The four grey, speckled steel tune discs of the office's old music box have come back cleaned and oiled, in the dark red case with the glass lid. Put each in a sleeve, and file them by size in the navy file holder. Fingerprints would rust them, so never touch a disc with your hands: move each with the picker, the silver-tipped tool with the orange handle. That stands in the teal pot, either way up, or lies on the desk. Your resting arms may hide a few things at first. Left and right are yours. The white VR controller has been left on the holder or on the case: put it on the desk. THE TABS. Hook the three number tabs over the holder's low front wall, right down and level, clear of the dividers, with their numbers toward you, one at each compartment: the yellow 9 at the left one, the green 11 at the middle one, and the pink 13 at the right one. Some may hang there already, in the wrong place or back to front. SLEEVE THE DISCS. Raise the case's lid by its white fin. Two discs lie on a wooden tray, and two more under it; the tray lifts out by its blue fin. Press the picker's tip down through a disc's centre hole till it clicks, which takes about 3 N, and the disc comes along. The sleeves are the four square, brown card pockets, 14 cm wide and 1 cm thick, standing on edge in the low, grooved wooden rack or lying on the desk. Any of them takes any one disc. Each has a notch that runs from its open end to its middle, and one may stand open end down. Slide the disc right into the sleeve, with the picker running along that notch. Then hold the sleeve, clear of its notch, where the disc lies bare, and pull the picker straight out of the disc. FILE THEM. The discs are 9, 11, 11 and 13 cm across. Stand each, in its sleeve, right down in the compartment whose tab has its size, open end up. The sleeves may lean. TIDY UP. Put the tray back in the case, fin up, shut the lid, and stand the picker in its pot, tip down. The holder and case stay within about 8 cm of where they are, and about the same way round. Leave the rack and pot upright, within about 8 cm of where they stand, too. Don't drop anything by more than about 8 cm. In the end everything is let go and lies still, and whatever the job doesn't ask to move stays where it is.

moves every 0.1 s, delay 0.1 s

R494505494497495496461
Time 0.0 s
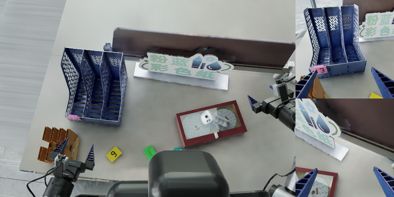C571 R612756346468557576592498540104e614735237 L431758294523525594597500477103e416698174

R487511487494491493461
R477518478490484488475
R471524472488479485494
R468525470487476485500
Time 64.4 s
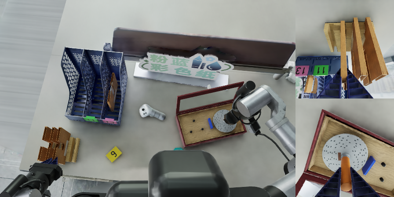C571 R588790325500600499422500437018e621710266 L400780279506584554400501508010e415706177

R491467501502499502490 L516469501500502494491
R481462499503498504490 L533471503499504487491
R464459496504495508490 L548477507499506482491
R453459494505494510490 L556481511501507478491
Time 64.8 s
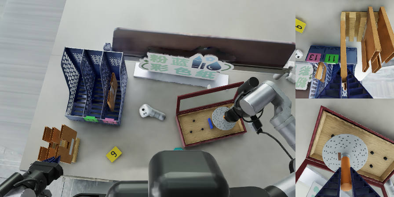C571 R582777324496600501424498436018e623705266 L410769280519583553402515511010e413701177

R448460494506494511490 L560484517502508478491
R449461494506494511490 L559486520502508479491
R447462495505494510490 L559487524502509481491
R445462496505495510490 L558489527502509484491
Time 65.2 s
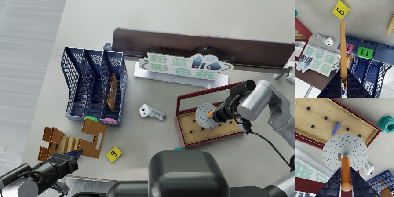C571 R561761322481598508430492429018e622703268 L434762286549572550413544522010e407704184

R445462497506496511490 L556489531501509487491e471509539
R445463497506497511490 L557490532500509489491e468507548
R444464498505497511490 L555491533498510492491
R443465499505497511490 L554492534497510495491
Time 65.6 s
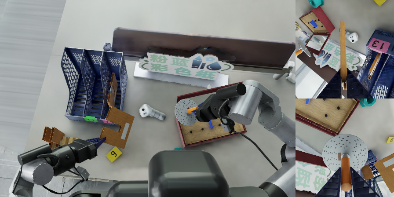C571 R539746322466593514434487426018e617704276 L458758298567561542426560530010e397709202

R442468500505499512490 L551493538495509498491
R441470501505500512490 L551494538493509500491
R440472503506501513490 L539494532495508501491
R440473505506501514490 L529495524496506502491
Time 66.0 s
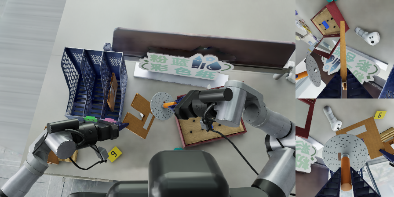C571 R514734323451585521437482424018e606706285 L479756311573563529431565533010e391711232

R440477507506502515490e464518514 L515498513498502501491
R439480510506504516490e461523510 L505498504
R453496507504504514490
R468511505503503510490
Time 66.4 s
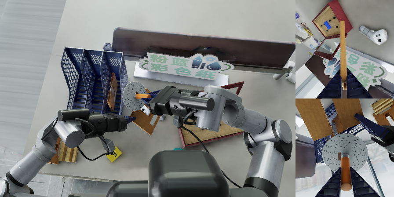C571 R490725328436570532438477425018e593713290 L484755316573564525431564534010e392712243

R486518502501501504490
R496516498
R502508501
R501503500
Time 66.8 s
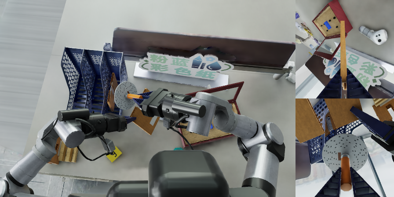C571 R485730329432565534438474426018e590719288 L484755316573564525431565534010e392712243

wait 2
R502500501
R503501502
R505502503
R506502503
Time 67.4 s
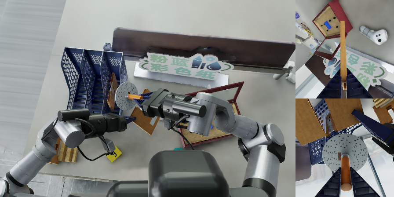C571 R485731329432565534438475425018e591720287 L484755316573564525432565534010e392712243

R507505502
R508507500
R509509498
R510511497
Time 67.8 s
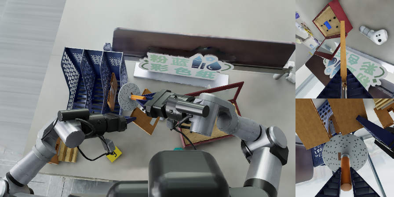C571 R488733329432565534438474426018e594721285 L484755316573564525432565534010e392712243

R513515495
R515518494
R516520494
R516520494e514514477
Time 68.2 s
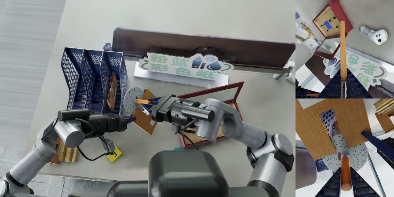C571 R493740326432565534438475425018e599725279 L484755316573564525432565534010e392712243

R516520494e514514476
R515519494
R516519494
R516518494
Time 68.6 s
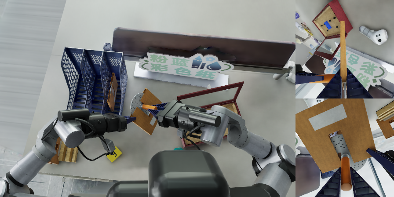C571 R499748323432565534439474425018e605729270 L484755316573564525432565534010e392712243

R514516495
R512514496
R509510497
R506507499
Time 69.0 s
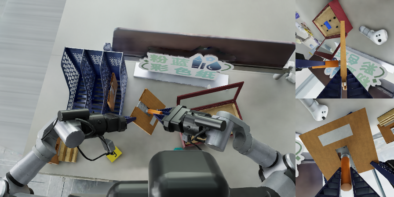C571 R504755321432565534438474426018e609730263 L484755316573564525432565534010e392712243

R503502500
R502501501
hold
hold
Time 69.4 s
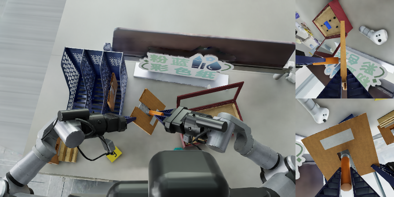C571 R505756320432565534438474426018e610730261 L484755316573564525432565534010e392712243

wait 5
R502499500
R503497499
R505494497
R506493496
R507492496 L498502502
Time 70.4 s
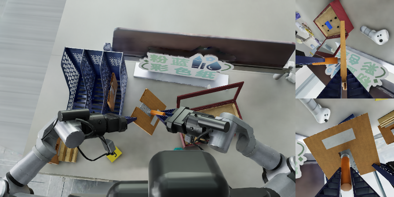C571 R507755320432565534438475426018e612729261 L485754315573564525432565534010e392712243

R507493495
R505494496
R503496497
R502498497
